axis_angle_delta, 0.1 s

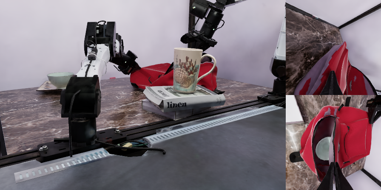R 278 -193 162, 38 20 -90, 92 0 39, 7. L 538 -61 87, 28 -88 -38, -33 -46 83, 0. Camera -552 563 269, 83 -49 -25, -51 -86 -1

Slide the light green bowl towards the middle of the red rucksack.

right position: 0.1 0.0 0.2; rotation: 0.62 -0.34 -0.70 0.7; gripper: 0.0
left position: -0.1 0.3 -0.6; rotation: 0.44 0.88 0.17 1.7
